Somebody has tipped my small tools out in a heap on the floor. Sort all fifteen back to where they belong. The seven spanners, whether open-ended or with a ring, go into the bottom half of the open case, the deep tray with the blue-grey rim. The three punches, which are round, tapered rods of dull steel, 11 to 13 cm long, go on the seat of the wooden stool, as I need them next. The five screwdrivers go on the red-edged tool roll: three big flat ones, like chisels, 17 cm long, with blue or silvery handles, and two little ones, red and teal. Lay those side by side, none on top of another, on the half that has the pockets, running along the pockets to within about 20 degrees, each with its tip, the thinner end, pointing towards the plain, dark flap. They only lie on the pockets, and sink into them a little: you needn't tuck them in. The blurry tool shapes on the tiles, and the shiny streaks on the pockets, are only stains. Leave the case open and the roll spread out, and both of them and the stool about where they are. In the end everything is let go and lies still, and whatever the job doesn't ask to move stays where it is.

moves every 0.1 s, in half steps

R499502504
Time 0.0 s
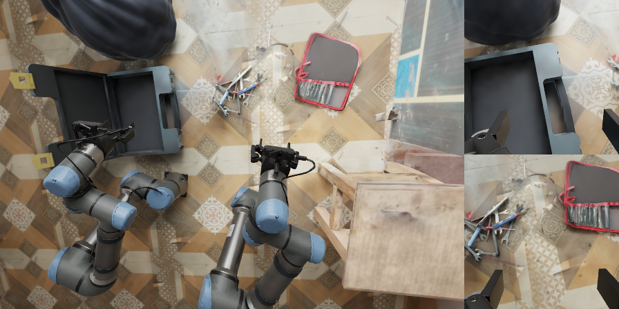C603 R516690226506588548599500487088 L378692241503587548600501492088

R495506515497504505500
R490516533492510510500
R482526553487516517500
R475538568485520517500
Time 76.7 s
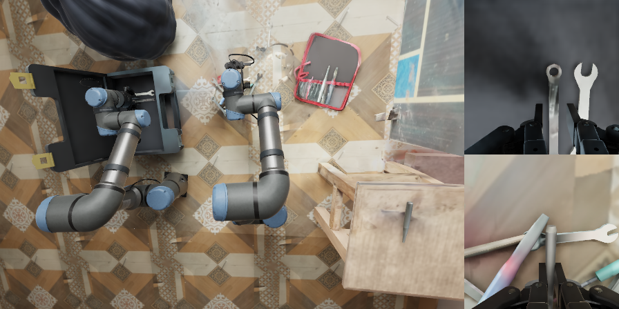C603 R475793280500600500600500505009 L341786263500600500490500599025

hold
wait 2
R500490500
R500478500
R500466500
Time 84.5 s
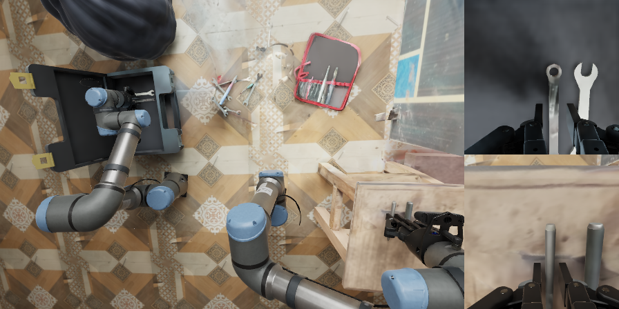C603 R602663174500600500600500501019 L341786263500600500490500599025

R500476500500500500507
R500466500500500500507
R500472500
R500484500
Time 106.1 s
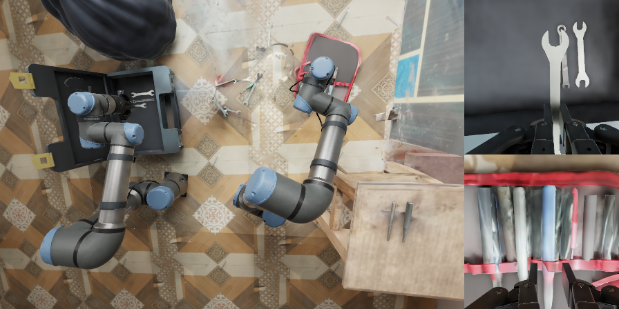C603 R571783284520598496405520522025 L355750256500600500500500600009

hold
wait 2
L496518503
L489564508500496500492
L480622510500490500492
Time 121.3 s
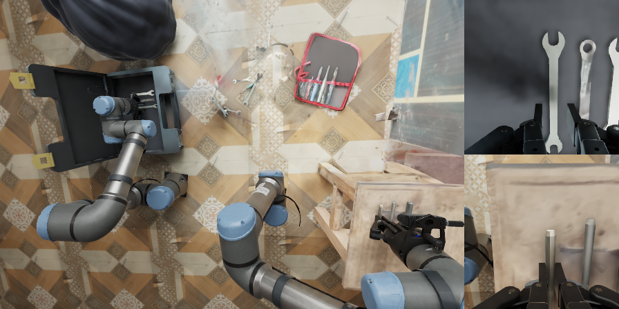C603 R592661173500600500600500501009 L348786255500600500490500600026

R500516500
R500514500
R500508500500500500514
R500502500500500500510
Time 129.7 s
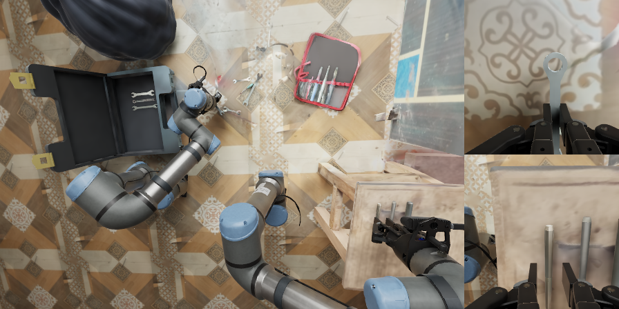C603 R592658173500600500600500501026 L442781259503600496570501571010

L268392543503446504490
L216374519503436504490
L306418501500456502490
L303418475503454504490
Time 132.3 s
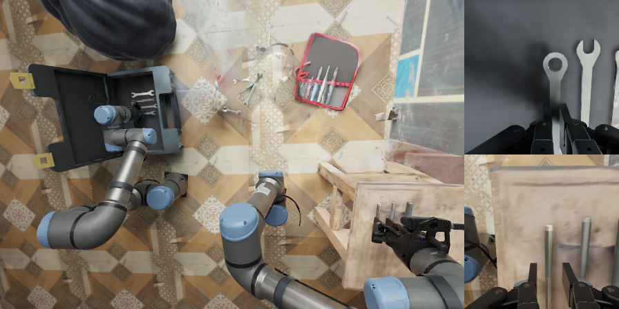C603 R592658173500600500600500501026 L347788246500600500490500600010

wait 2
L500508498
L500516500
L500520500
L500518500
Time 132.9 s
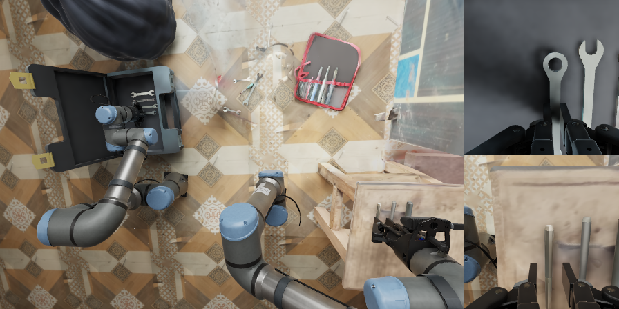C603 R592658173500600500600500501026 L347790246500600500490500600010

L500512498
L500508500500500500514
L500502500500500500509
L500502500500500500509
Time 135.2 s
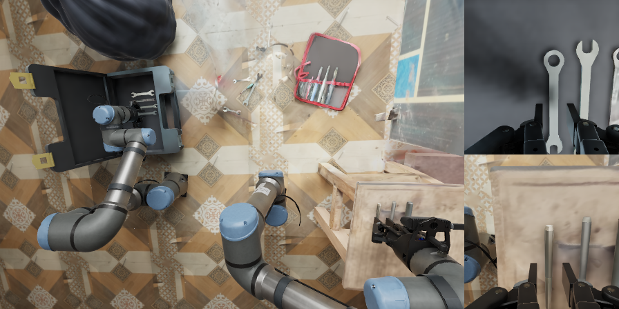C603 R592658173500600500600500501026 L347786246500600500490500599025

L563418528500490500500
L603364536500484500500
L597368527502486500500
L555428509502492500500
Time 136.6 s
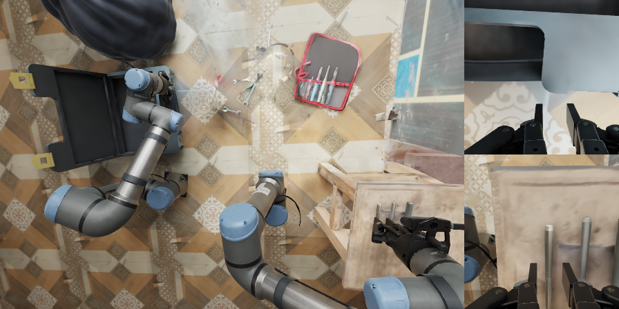C603 R592658173500600499600500501026 L398766278500600500483500599025

L785540595
L760536586
L758550543500502500500
L761558516500504500500
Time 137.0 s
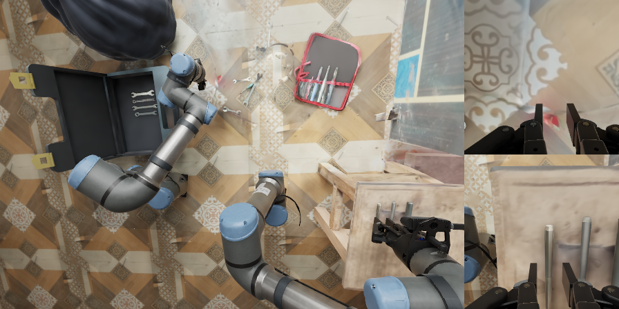C603 R592658173500600499600500501026 L445773291500600500485500599025

L737552511
L676544491
L611530485
L598526488
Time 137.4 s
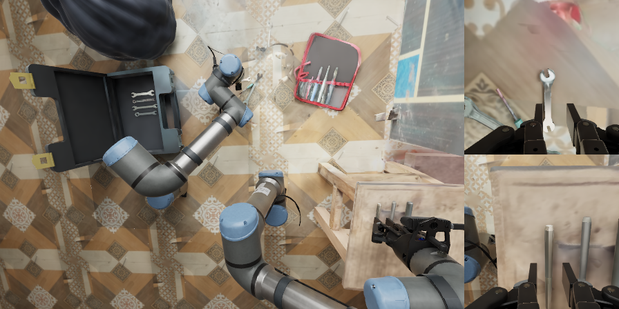C603 R592658173500600499600500501026 L477781290500600500486500599025

L524508495
hold
hold
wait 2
L500514500
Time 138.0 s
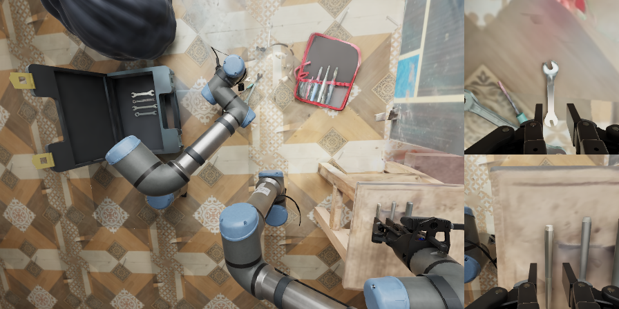C603 R592658173500600499600500501026 L480782290500600500486500599025

L500526498
L500534498
L498536498
L500534498
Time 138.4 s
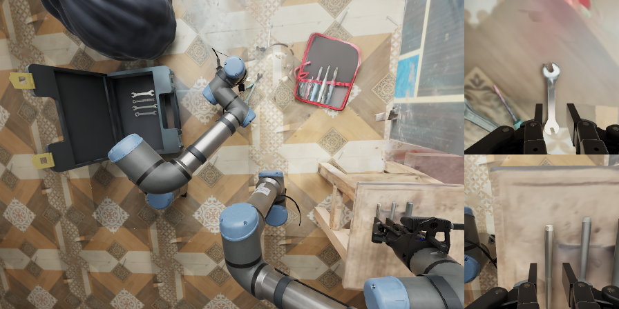C603 R592658173500600499600500501026 L480787290500600500486500599025

L500534498
L500530498
L500530498
L498526498
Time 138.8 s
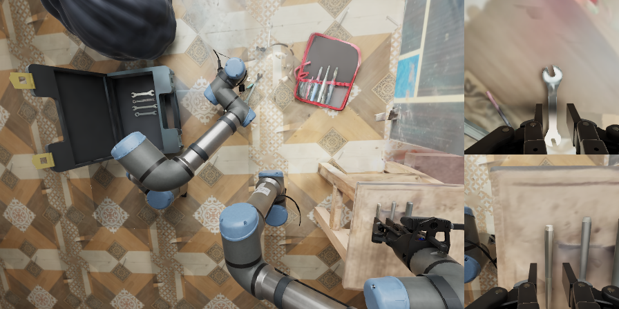C603 R592658173500600499600500501026 L480792290500600500486500599025

L498516498500498500476
L500508498500498500476
L500502498500500500477
L500502498500500500493
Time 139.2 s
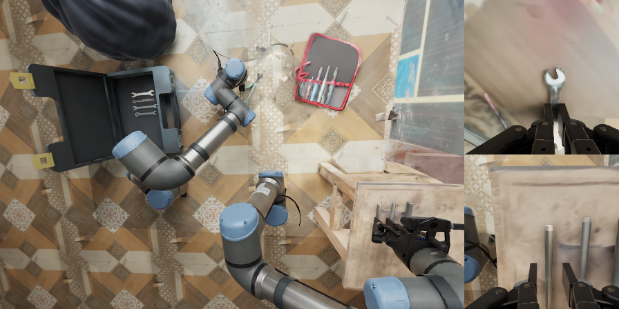C603 R592658173500600499600500501026 L480794290500600500486500599008

L500502498500500500493
L500502498500500500493
hold
hold
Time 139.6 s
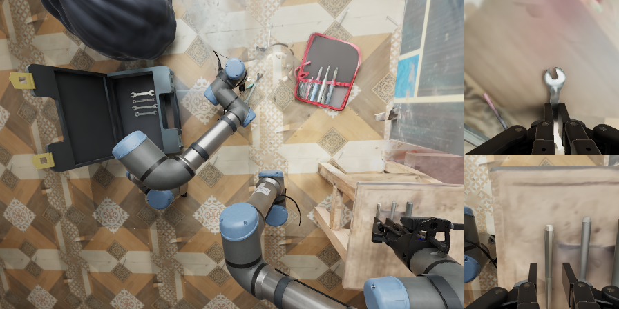C603 R592658173500600499600500501026 L480794290500600500486500599008

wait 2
L500488498
L500476498
L500466498
L502462502
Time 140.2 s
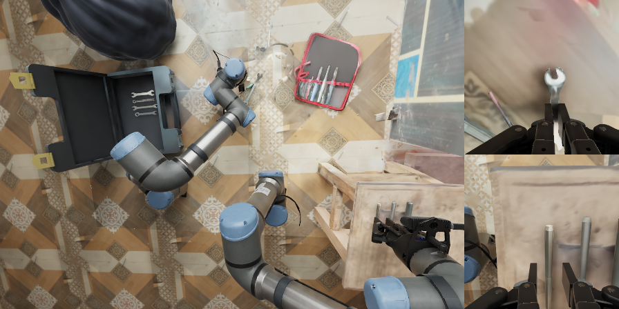C603 R592658173500600499600500501026 L479790289499600500486500599008

L502462500
L502462502
L502474500
L502486502
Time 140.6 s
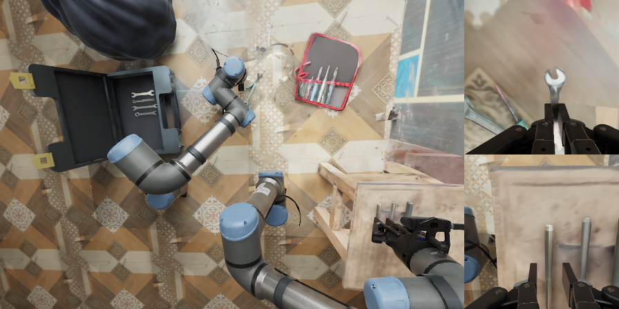C603 R592658173500600499600500501026 L479785289500600500486500599008

L502496500
L502496500
L502496500
hold
hold
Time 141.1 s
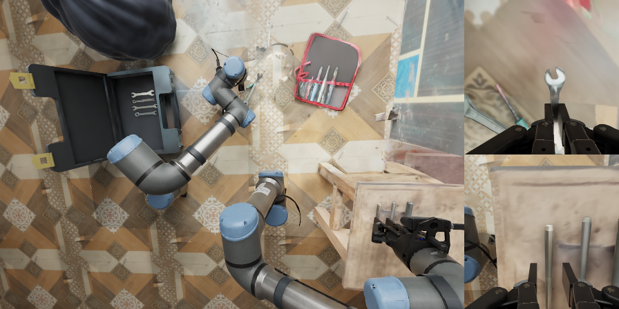C603 R592658173500600499600500501026 L480785289500600500486500599008

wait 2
L476492503
L410470510500498500493
L317438513500494500493
L227414501500490500493
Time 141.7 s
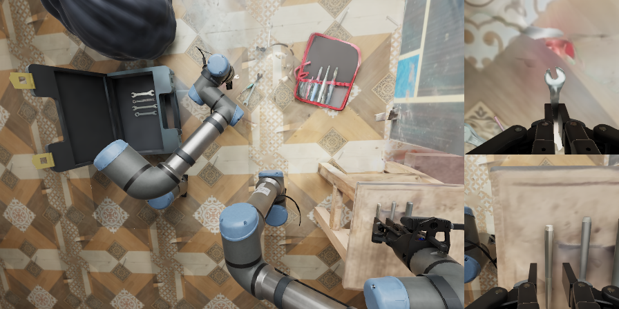C603 R592658173500600499600500501026 L460778290500600500484500599008

L301438494500494500493
L273438467500494500493
L236438427500492500493
L260444433500492500493
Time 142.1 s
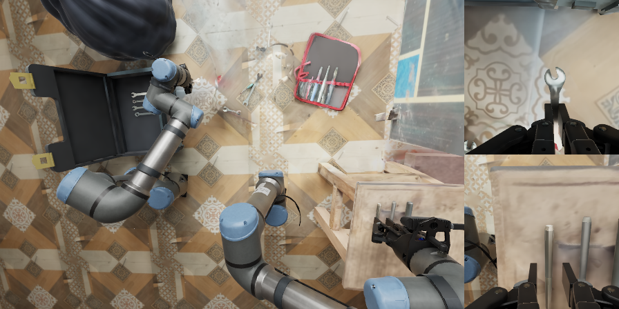C603 R592658173500600499600500501026 L414766282500600500480500598008

L274456403500492500493
L274470371500492500493
L298472380500492500493
L340484376500492500493
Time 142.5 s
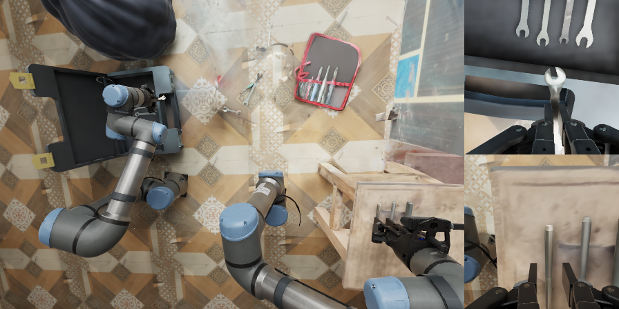C603 R592658173500600499600500501026 L379760263500600500475500597008

L363496371500494500493
L343496340500492500493
L409502396
L462502453
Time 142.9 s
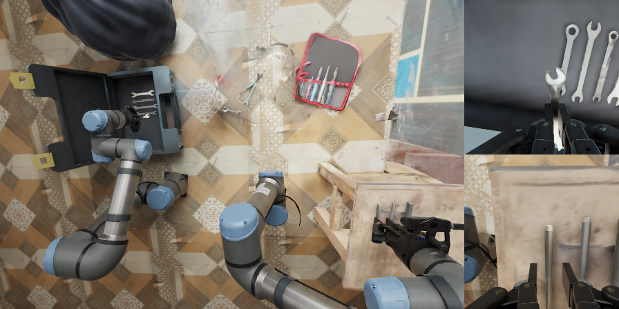C603 R592658173500600499600500501026 L357760241500600500472500596008

L489502488
hold
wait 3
L494518501
L482562504500510500493
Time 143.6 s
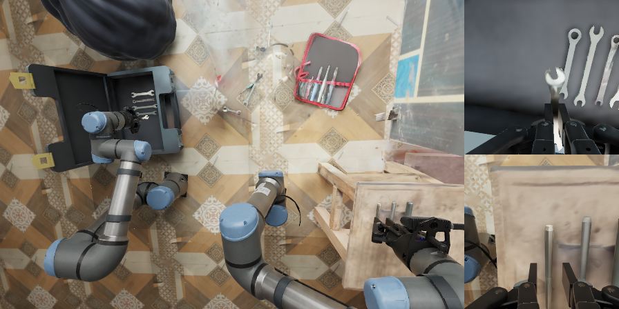C603 R592658173500600499600500501026 L356762240500600500473500596008

L469612500500520500493
L459642488500528500493
L461634477500526500493
L470596475500520500493
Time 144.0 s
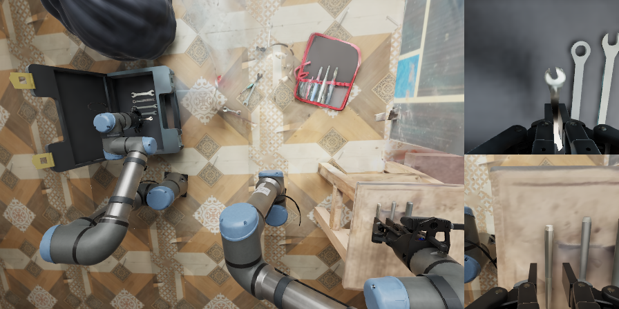C603 R592658173500600499600500501026 L350784238500600500487500599008

L487546486498510500493
L497512495
hold
hold
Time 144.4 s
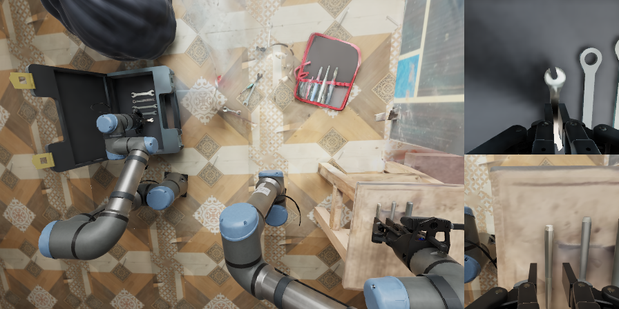C603 R592658173500600499600500501026 L349788237500600499490501600008

hold
L502508502
L500514502
L500518500
L500518498
L500514498
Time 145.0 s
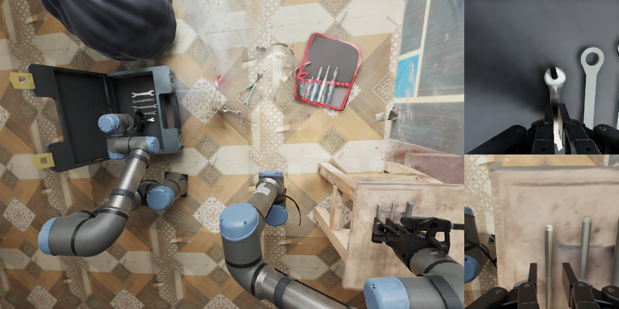C603 R592658173500600499600500501026 L349790237500600500490500600008

L500510498500500500514
L500504500500500500511
L500502498500500500511
hold
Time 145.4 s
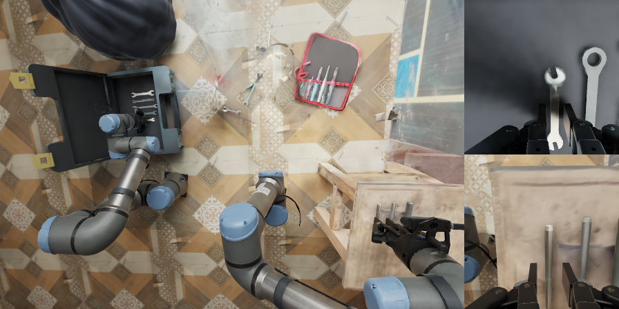C603 R592658173500600499600500501026 L349791237500600500490500600019

hold
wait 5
L500488500500500500507
L500476500500500500507
L500466502500500500506
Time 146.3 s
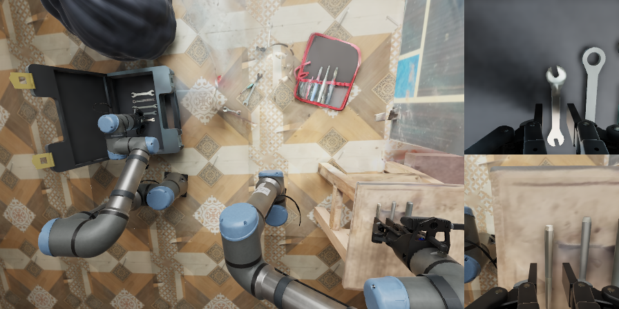C603 R592658173500600499600500501026 L349789237500600499490501600026

L500470502
L500482502
L500492502
hold
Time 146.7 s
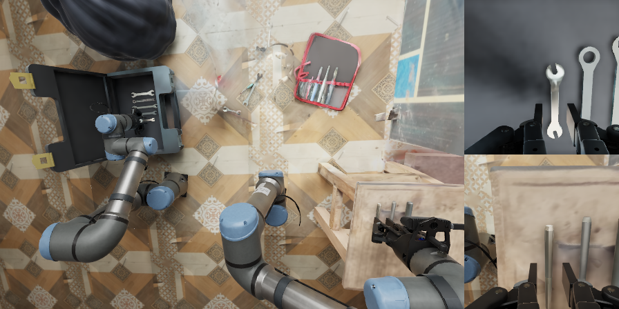C603 R592658173500600499600500501026 L349786237500600499490501600026

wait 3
L518484509
L562448522500506500500
L617402531500512500500
L650372524502516500500
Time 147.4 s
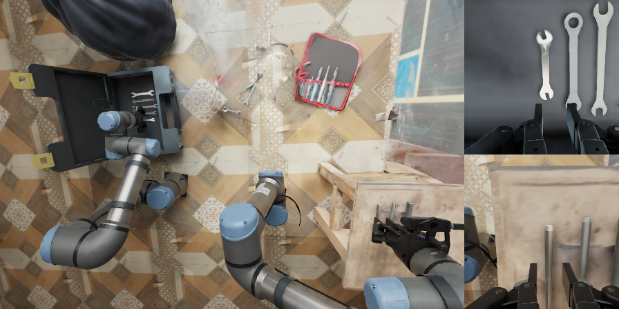C603 R592658173500600499600500501026 L362775241500600499495501600026

L646372507502514500500
L605406495502510500500
L552454494
L514490497
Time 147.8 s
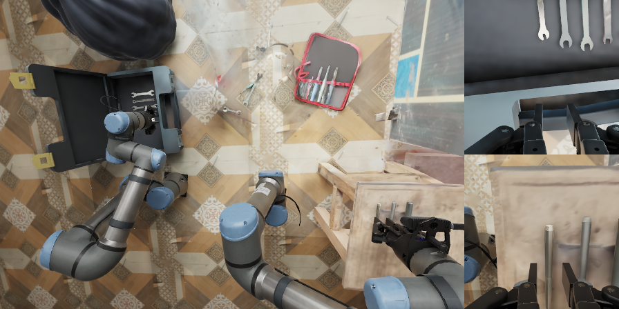C603 R592658173500600499600500501026 L378760240500600500500500600026

hold
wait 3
L516504509
L562510534498504500500
L630520565498510500500
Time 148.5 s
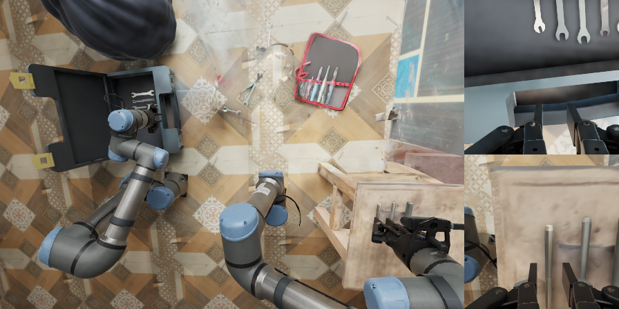C603 R592658173500600499600500501026 L385761244500600500501500600026

L701534583500516500500
L754550575500520500500
L790564549500522500500
L797574517500522500500
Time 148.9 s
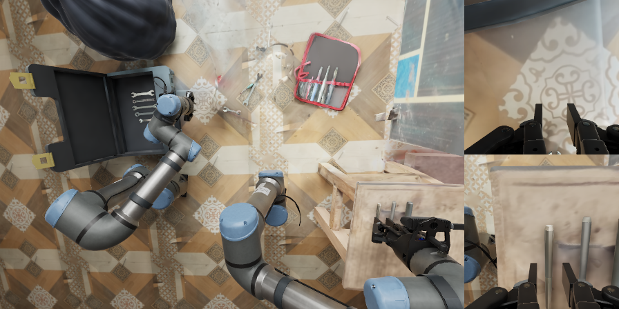C603 R592658173500600499600500501026 L430770256500600500514500599026

L774576485500518500500
L724568466500514500500
L645546468500510500500
L566522482
